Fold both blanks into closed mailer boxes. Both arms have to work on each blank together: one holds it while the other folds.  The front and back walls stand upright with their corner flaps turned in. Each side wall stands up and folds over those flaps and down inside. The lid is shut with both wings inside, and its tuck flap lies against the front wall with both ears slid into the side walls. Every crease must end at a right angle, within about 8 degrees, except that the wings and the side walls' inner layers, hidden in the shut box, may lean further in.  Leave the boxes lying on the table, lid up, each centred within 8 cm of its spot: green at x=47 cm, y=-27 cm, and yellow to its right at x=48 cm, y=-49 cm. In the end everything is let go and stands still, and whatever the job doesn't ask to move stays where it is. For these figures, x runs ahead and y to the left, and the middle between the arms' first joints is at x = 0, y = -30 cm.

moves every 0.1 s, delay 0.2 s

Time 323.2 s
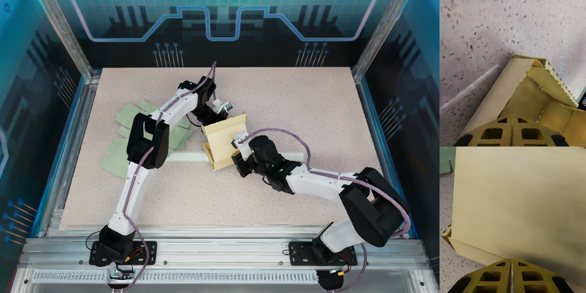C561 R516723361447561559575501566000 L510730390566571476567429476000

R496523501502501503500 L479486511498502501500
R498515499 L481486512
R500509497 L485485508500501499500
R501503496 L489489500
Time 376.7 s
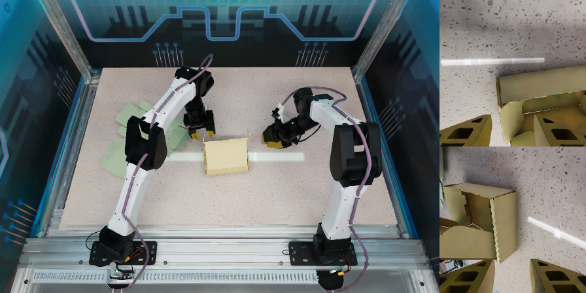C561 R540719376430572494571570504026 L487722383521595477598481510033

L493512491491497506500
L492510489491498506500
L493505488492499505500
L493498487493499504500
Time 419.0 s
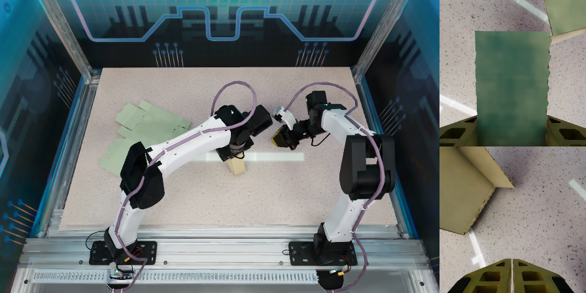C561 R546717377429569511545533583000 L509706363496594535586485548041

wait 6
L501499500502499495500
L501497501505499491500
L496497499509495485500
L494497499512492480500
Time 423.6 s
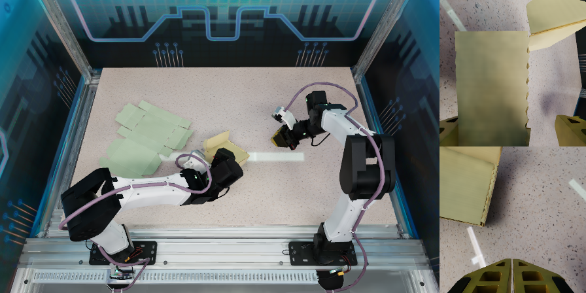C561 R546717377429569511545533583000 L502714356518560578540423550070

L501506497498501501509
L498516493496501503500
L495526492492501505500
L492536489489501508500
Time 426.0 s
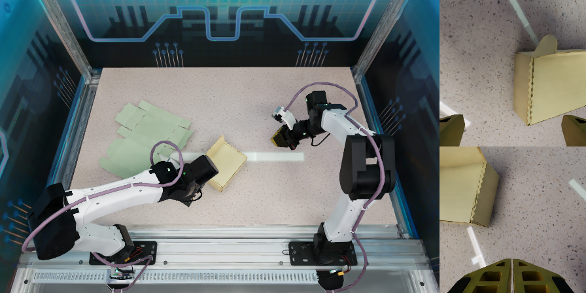C561 R546717377429569511545533583000 L479715341513590543553458574074

L492500523458514486490
L505511518464513486490
L515516512469512487490
L517515514470509487490
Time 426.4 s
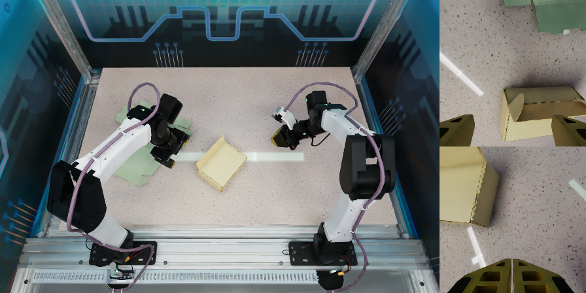C561 R546717377429569511545533583000 L468712363522597510550480584057

L514513521472505487490
L511514525473503488490
L508511509478502491494
L506508493482501493500
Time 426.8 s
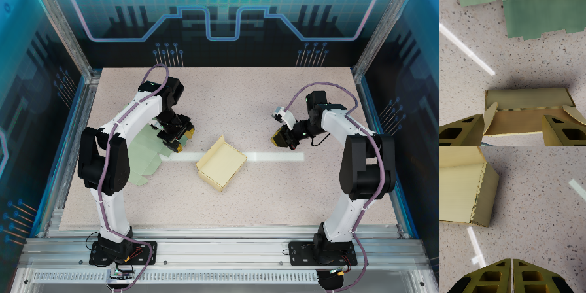C561 R546717377429569511545533583000 L472716377530595492555490583042

L504503479484501495500
L504501481486500495500
L504502483487500496500
L504502485488499496500
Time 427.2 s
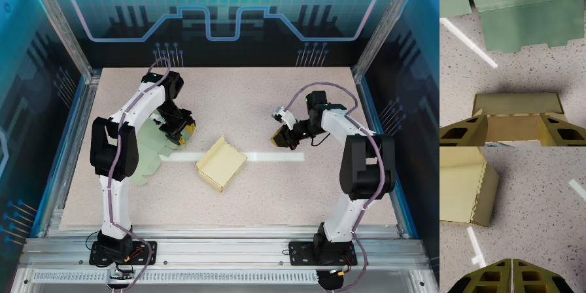C561 R546717377429569511545533583000 L472718379532594487556492583040

L504502485488499496500
L504502485488499496500
L504503487489499497500
L502503489491499498500
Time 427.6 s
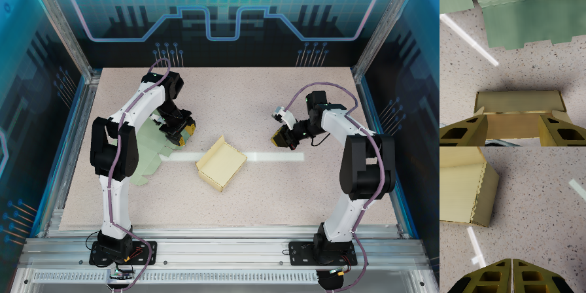C561 R546717377429569511545533583000 L473717378533593485556493583040

L500502492493499499500
L499500495496500499500
hold
hold
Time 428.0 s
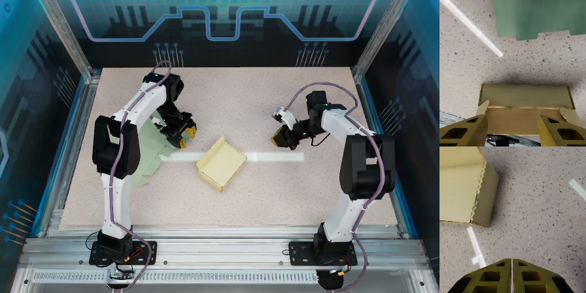C561 R546717377429569511545533583000 L474718375536590477555499584040

hold
hold
hold
R484507504488500497500
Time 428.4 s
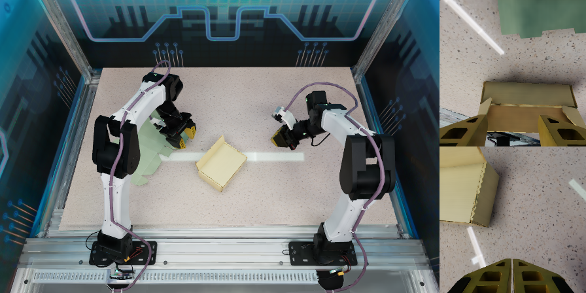C561 R546717377429569511545533583000 L473718375536590476555500583040

R467514508477501494500
R453519511468500491500
R448522503463499490500
R451522503463500489500
R455521504464500488500
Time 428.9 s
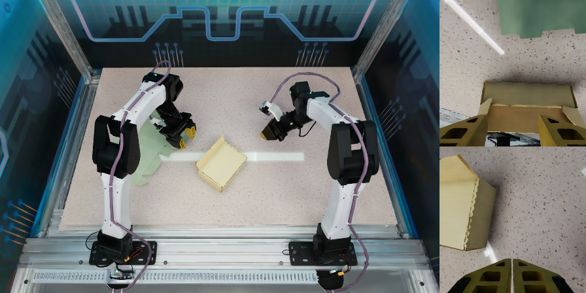C561 R533721386431573495544547577000 L473718375536590476555500583040

R469520495474501490500
R483520484483501493500
R496517471487501494500
R497518475491501495500
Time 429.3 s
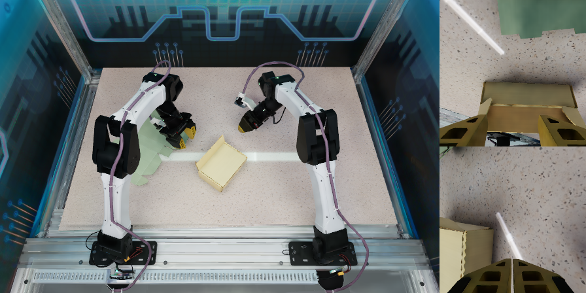C561 R519727392435574479546559566000 L473718375536590476555500583040

R498512481494501496500
R497504489498501497500
R491498488
R487497483
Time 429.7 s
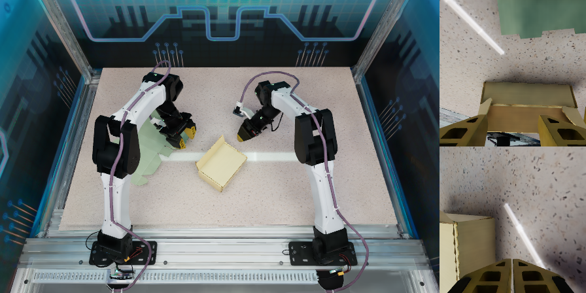C561 R519732387437573474549563560000 L473718375536590476555500583040

R483494477
R480489477
R481487479504500500500
R482488480504501500500
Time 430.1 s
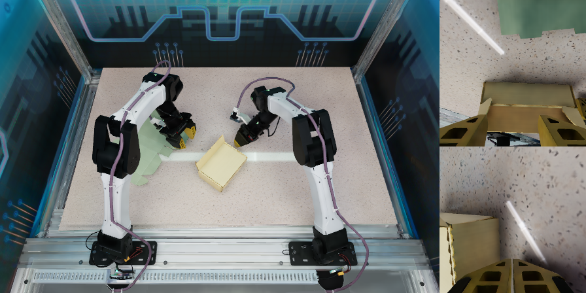C561 R515735381438573472549564559000 L473718375536590476555500583040

R483490479503501500500
R482491479
R487491484503500499500
R493490490
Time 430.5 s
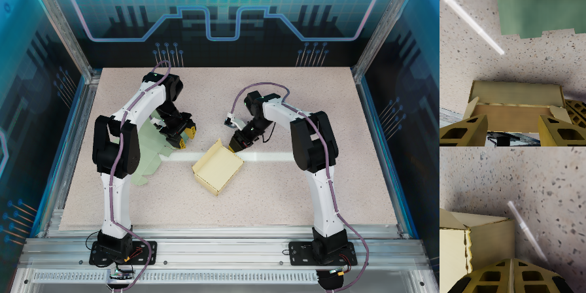C561 R511734376438574472549564559000 L473718375536590476555500583040

R503482503506501499500
R511475510508502499500
R509465508515505500500
R507456505521508500500
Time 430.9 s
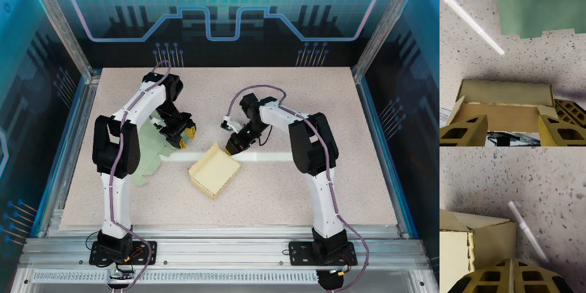C561 R509733374438574473549563561000 L473718375536590476555500583040

R505452501525510501500
R501453503527511501500
R489469498533511501500
R478483491537510500500
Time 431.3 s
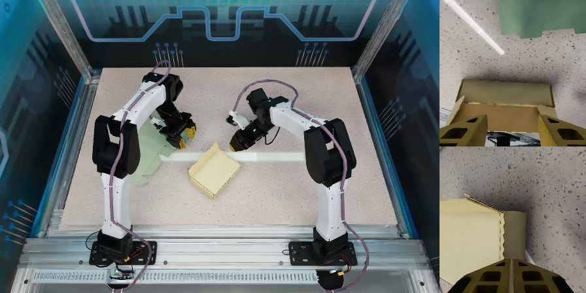C561 R512722373436576490553553566000 L473718375536590476555500583040

R472491485539510500500
R470488491543511502500
R472484494544511504500
R474481494544512506500
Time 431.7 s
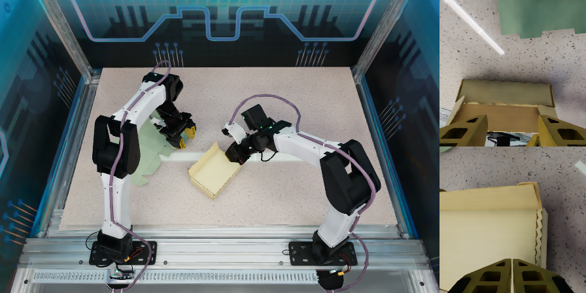C561 R507720363438578513556531577000 L473718375536590476555500583040

R481479502532510506500
R490478510521508506500
R496475519514508507500
R500479517511507506500
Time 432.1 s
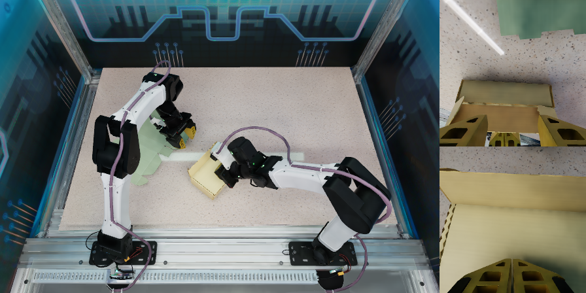C561 R499724353439572534556507583000 L473718375536590477555499583040

R501481513509506506500
R501483511508506505500
R502484509507505505500
R502485509507505505500
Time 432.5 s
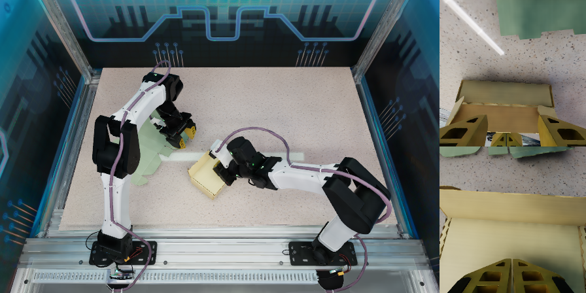C561 R498722355439568539557504582000 L473718375536590477555499583040

R501486507506504504500
R500490506504503503500
R500494503502502502500
hold
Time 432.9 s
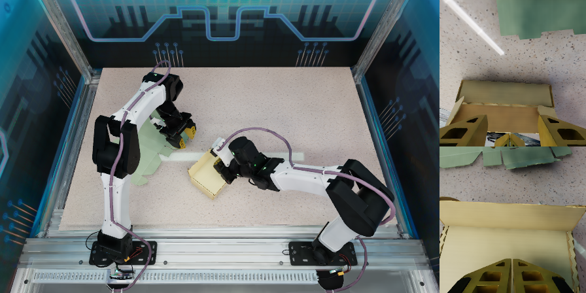C561 R498719357438565545560502580000 L473718375536590477555499583040

hold
hold
hold
hold
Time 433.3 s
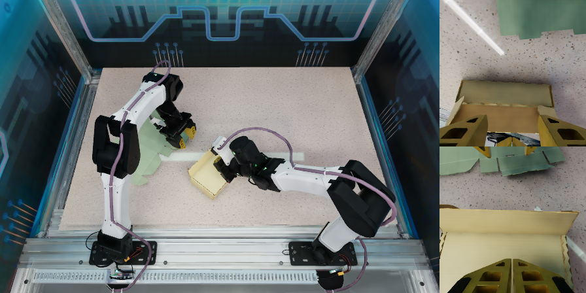C561 R498718358438563547561502579000 L473718375536590477555499583040

R498506499499502500500 L509507503499501498510
R496511498499504500500 L517513506497503497510
R495517496499504499500 L524519509496504495505
R493523494498504498500 L528520507495505493500
R493526495498502497500 L531518504495506492500
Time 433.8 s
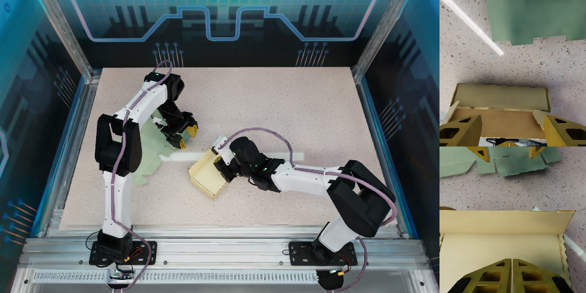C561 R499718358439562549564502577000 L475722378536590476556500583049

R495527498498501497500 L532515505495506491500
R496525499 L529510500496504493500
R496523499 L525506492496502495500
R497520498 L522503485496500496500
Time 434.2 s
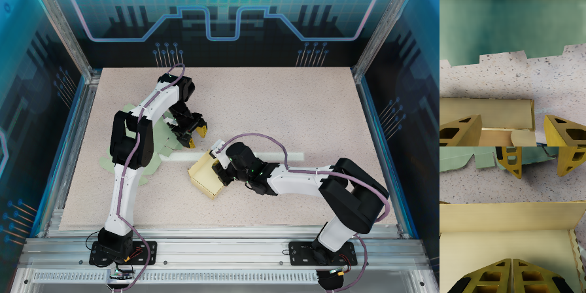C561 R497722357440563550565502576000 L482728382538588472560499580049

R497516498 L522503486497499496500
R497513497 L516502487496499497500
R498512497498499498500 L510499489496498497500
R498513497498499497500 L507497492496498497500
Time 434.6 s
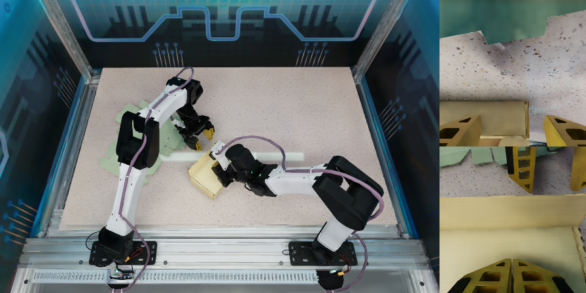C561 R497725357440562550566502575000 L489731380538588470563499578049

R498514496497499497500 L505497492496498497500
R499512496498499497500 L504497492496498497500
R498506498 L504497492496498497500
R500505498 L504497493497498498500
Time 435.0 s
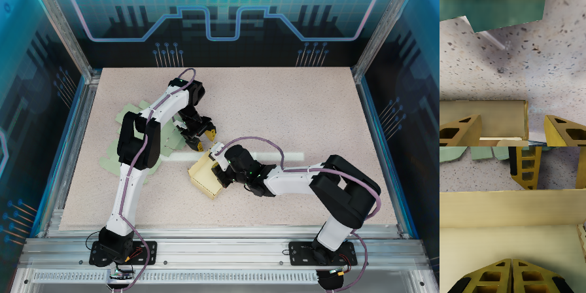C561 R497726357441563550566502575000 L489731380539587470563498578049

R500505497 L503496495
R501505497 L502495498
R501505497 L502494499
R501505497 L502493500
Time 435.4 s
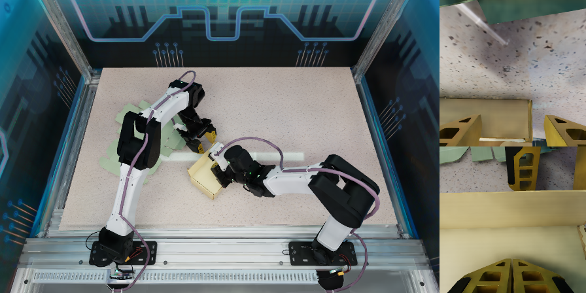C561 R496727357441563550566502575000 L490732378541585467561501579049

R501505497 L501494500
R501505498 L500494500
R501505498 L500494501
R502505498 L500496501
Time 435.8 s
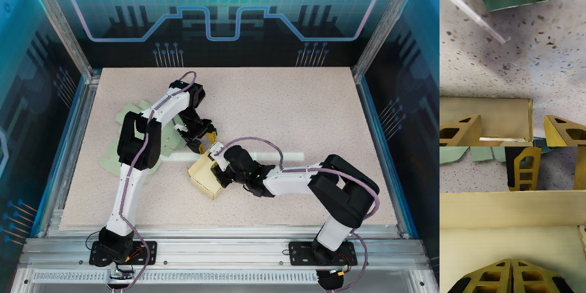C561 R496727357441563550566502575000 L490732377541585468561501579049

R503505497 L499498501
R503505497
R503505497
R503505497
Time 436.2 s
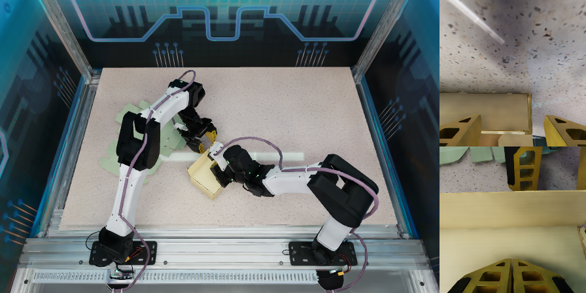C561 R496727358441563550566501575000 L490731378541585468561499579049

R502504497 L503501499
R502504498 L507502497
R502503498 L510502495500501500500
R502503498 L512503493
R502503498 L510502496
R502503498 L508501499
R502503498 L506500503499500500500
